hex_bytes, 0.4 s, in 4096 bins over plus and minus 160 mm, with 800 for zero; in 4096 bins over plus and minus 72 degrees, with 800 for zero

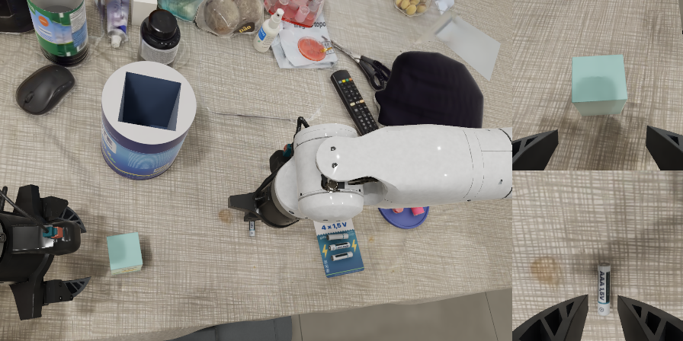R 227 656 152, 0 100 0, 100 0 1, 21. L -45 602 76, 52 85 9, 18 -1 -98, 71. Camera 704, 30 89 33, 95 -32 0

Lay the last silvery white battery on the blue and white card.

81E80B960800800800C3C80080080080080080032E
